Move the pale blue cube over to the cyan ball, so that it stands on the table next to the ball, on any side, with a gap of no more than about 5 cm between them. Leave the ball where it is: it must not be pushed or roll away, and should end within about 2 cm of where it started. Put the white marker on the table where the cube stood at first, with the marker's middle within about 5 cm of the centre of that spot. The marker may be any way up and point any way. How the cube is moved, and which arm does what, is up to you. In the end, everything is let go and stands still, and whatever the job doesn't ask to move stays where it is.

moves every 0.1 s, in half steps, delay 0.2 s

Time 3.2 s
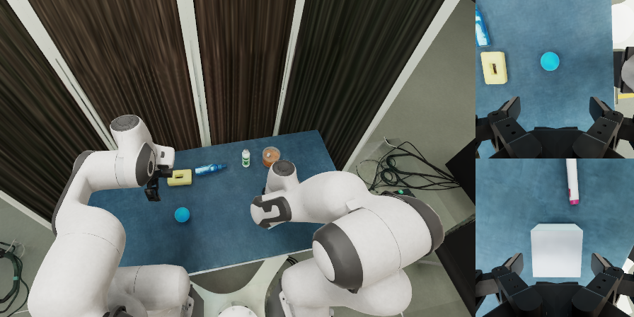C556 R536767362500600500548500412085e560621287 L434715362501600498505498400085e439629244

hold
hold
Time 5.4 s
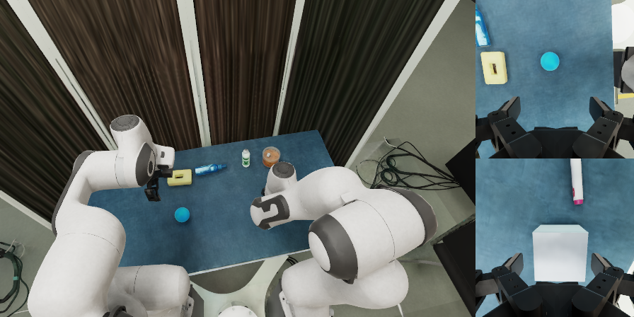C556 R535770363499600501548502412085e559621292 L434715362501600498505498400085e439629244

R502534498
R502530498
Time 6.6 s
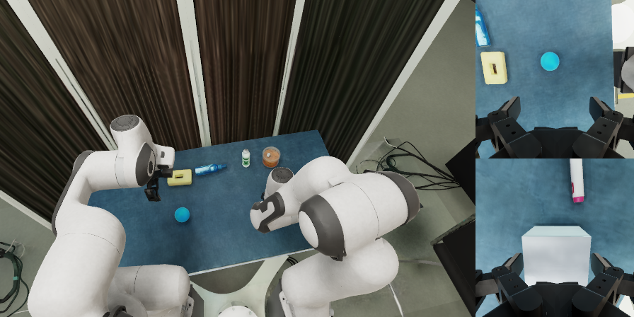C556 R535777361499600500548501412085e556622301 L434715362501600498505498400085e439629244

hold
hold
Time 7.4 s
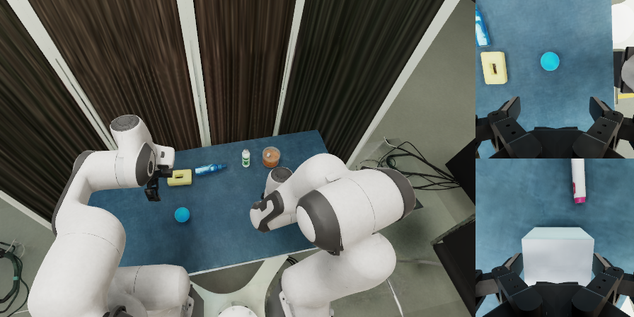C556 R536778362500600500549500413085e556622303 L434715362501600498505498400085e439629244

hold
hold
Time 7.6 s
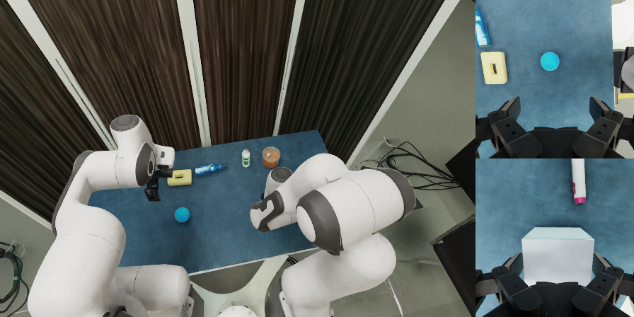C556 R536778362500600500549500413085e556622303 L434715362501600498505498400085e439629244

hold
hold
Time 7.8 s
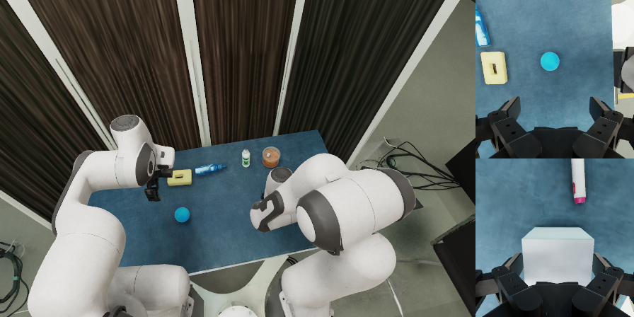C556 R536778362500600500548500412085e556622303 L434715362501600498505498400085e439629244

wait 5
R500496500500500498460
R500496498500500498460
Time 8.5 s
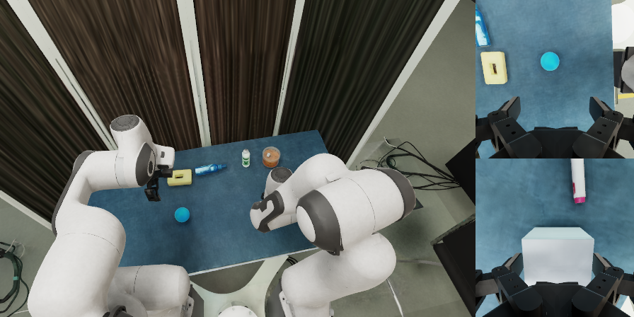C556 R536778362500600500548500412085e556622303 L434715362501600498505498400085e439629244

R500498498500502500460
R503498496500500500460
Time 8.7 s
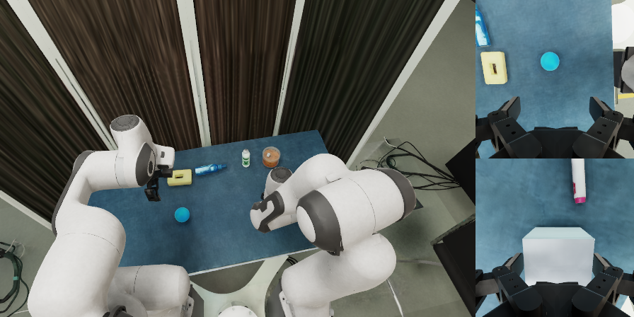C556 R535778362500600500548500412076e556622303 L434715362501600498505498400085e439629244

R503500496500500500460
R503500496500500500460
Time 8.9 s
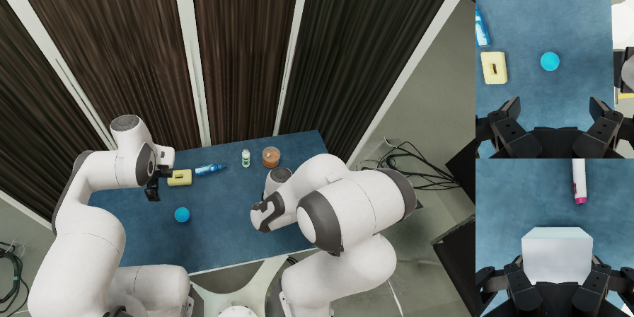C556 R535778362500600500548500412067e556622303 L434715362501600498505498400085e439629244

R501500496500500500460
R501500496
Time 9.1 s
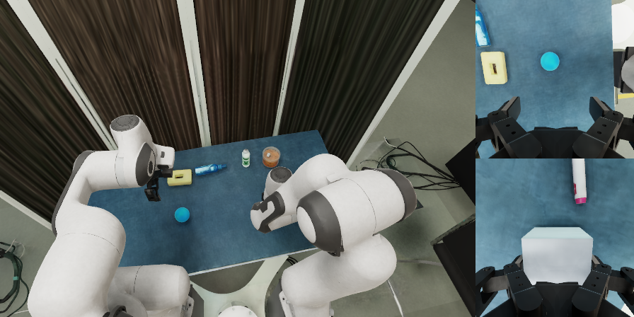C556 R535778362500600500548500412067e556622303 L434715362501600498505498400085e439629244

R501500496
hold
hold
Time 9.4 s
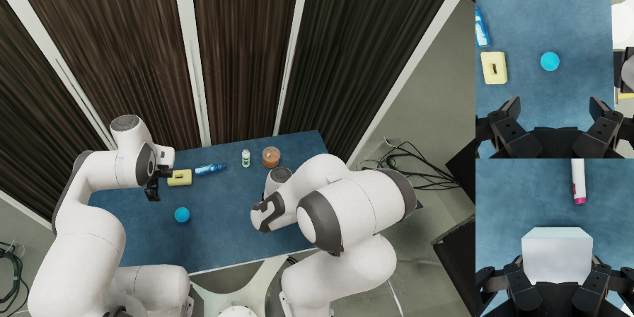C556 R536778362500600500548500412067e556622303 L434715362501600498505498400085e439629244

R500456500
R500410500
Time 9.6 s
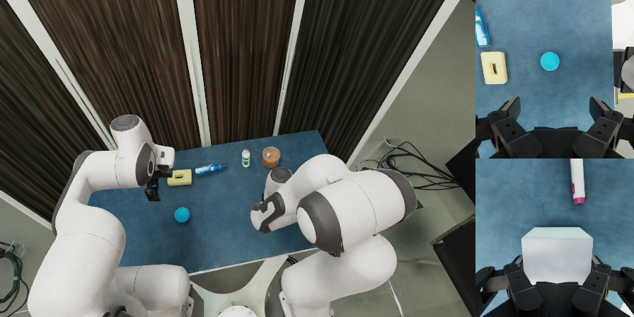C556 R536778362500600500548500412067e556622302 L434715362501600498505498400085e439629244

R500414502
R497430504
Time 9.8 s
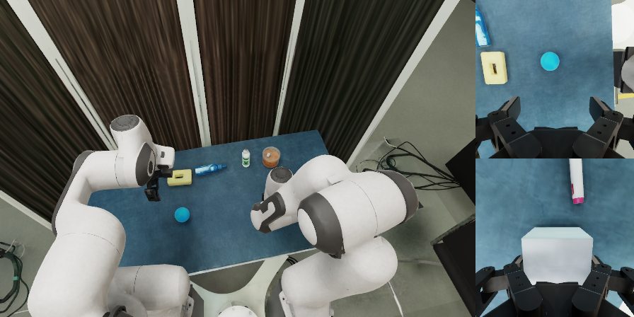C556 R536776361501600499548499412067e557622299 L434715362501600498505498400085e439629244

R494462501
R495492495
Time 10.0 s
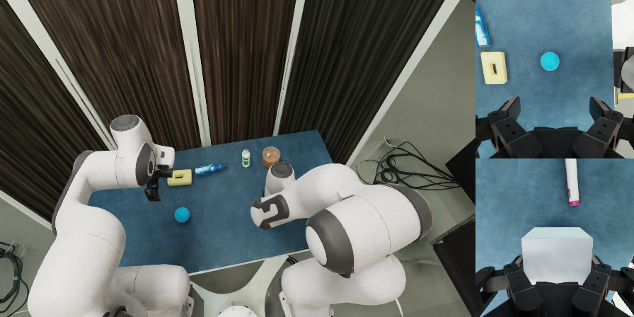C556 R536770362502600500548499412067e559621291 L434715362501600498505498400085e439629244

R493506493
R493510495
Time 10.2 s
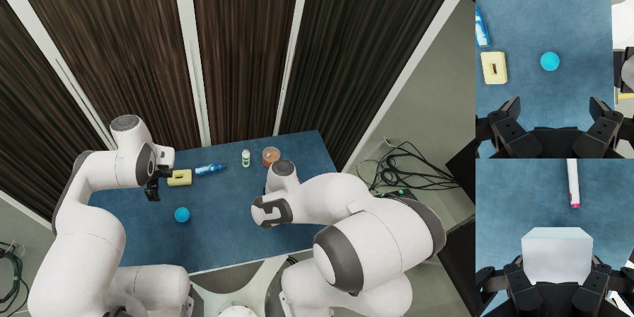C556 R537766363501600502548501412067e561621285 L434715362501600498505498400085e439629244

R490506498
R492506500
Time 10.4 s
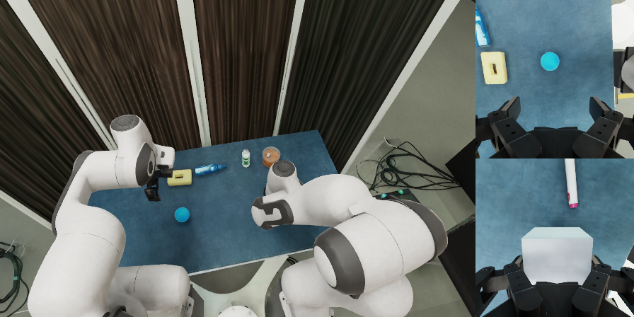C556 R537766362501600502548501412067e561621285 L434715362501600498505498400085e439629244

R491506502
R493504503
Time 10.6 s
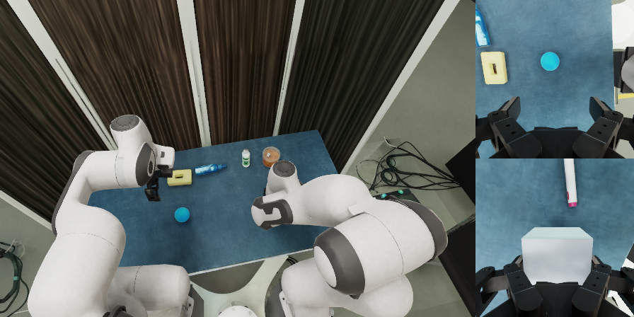C556 R537766362501600501547501412067e561621285 L434715362501600498505498400085e439629244

R495502505
R496500507
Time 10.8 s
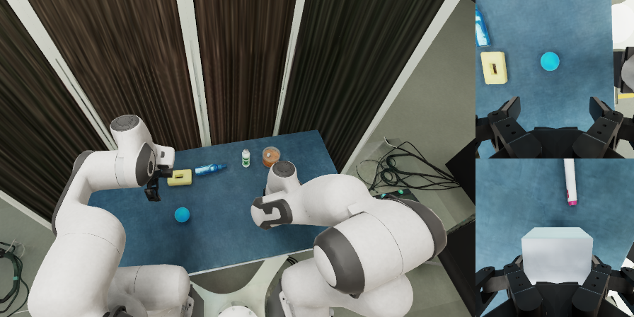C556 R536766361500600501548500412067e561621285 L434715362501600498505498400085e439629244

R498498510
R498498508
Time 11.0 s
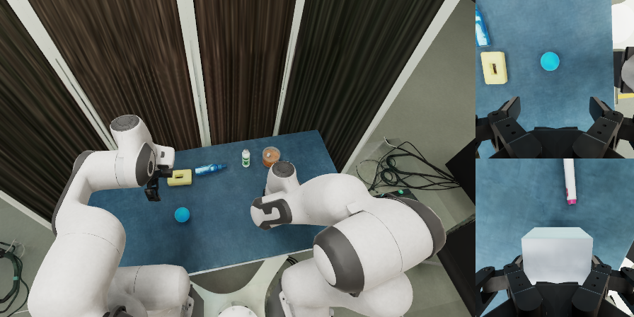C556 R536767361500600500548500412067e561621286 L434715362501600498505498400085e439629244

R499498506
hold
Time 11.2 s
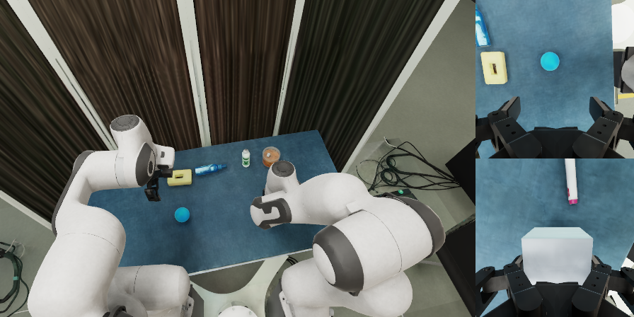C556 R536767361500600500548500412067e560621286 L434715362501600498505498400085e439629244

hold
hold
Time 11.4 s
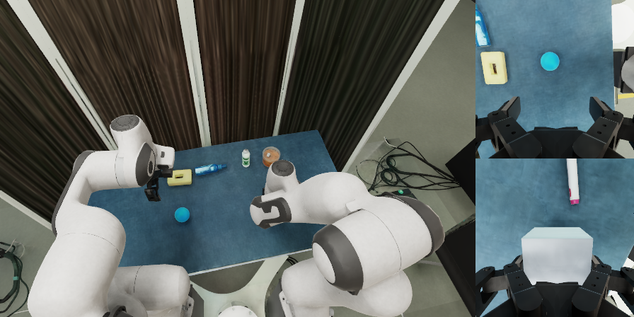C556 R535767362500600500548500412067e560621286 L434715362501600498505498400085e439629244

hold
R476490499500508500490
R447478500500514500490
R420478501500518500490
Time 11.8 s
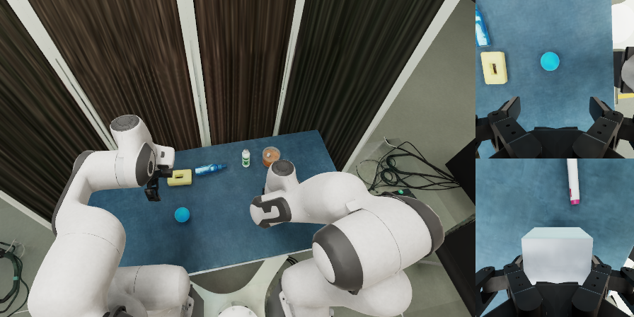C556 R535767362500600500548500412067e560621286 L434715362501600498505498400085e439629244

R402482499498522498490
R398488498498522498490
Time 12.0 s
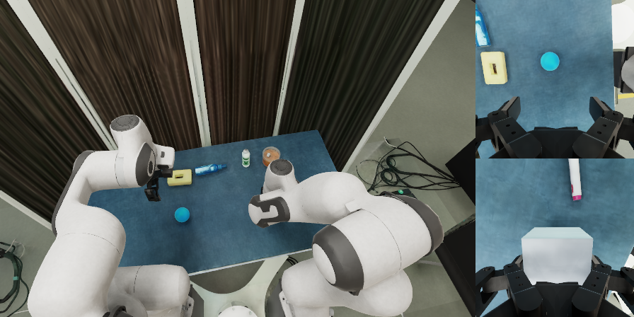C556 R532766362499600501545501411067e560621286 L434715362501600498505498400085e439629244

R400498499498524498490
R402502501498524498490
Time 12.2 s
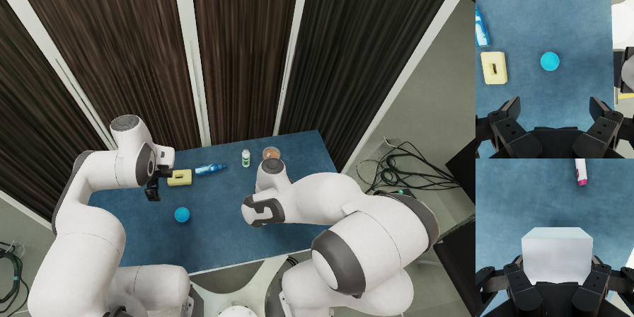C556 R525764363499600501541501409067e559621286 L434715362501600498505498400085e439629244

R402506501496524497490
R402506501496524499490
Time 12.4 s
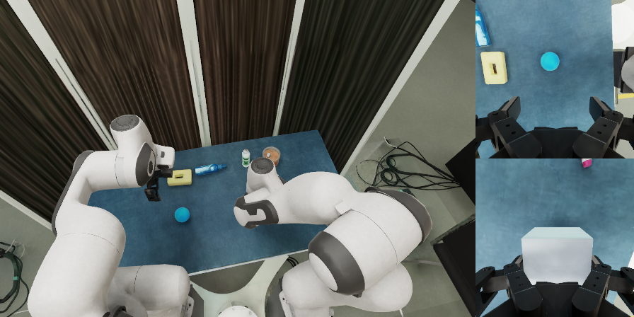C556 R517763363499600502537502407067e557621288 L434715362501600498505498400085e439629244

R402504503496524499490
R402504503496524497490
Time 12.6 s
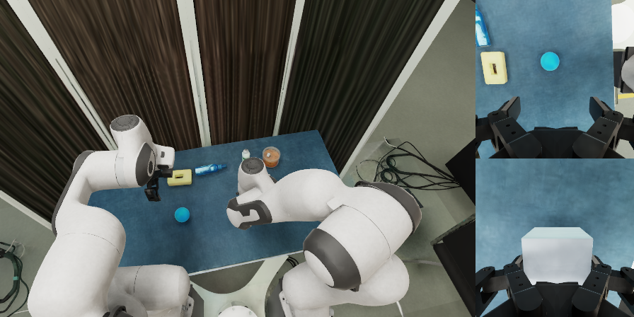C556 R510763363499600501532501405067e555621291 L434715362501600498505498400085e439629244

R402502503498524498490
R404502503499524496490
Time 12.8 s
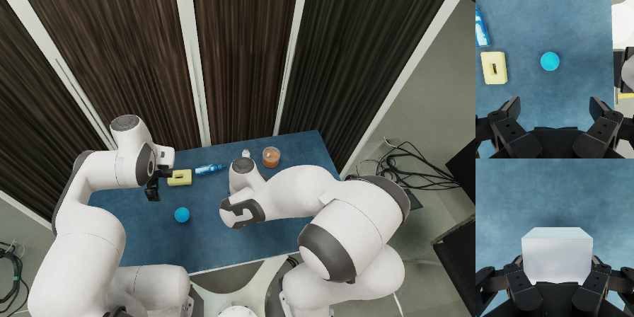C556 R502764363499600501526501404067e552621294 L434715362501600498505498400085e439629244

R407500506501522494490
R407502506501522494490
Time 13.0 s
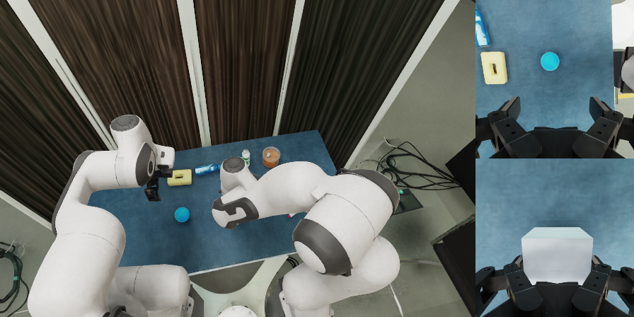C556 R494764363498600500520500402067e550622298 L434715362501600498505498400085e439629244

R407502508501522494490
R407504508501522494490
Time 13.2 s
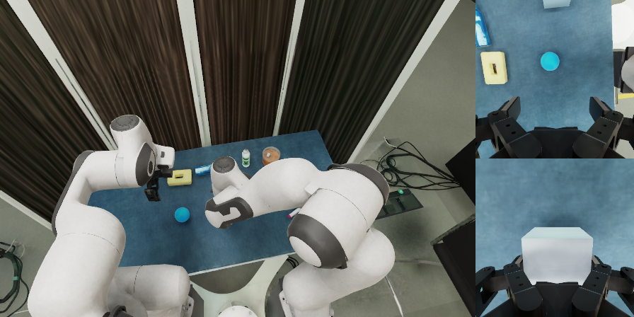C556 R487764363498600500515500401067e548623301 L434715362501600498505498400085e439629244

R410514511501522494490
R416524510501520496490
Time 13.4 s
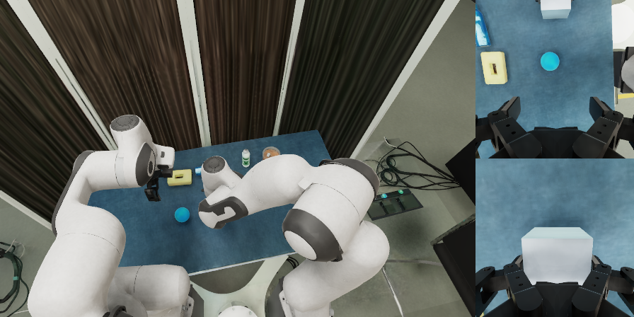C556 R479764363498600499509500400067e545624305 L434715362501600498505498400085e439629244

R441522511501516496490
R459532510501510494490
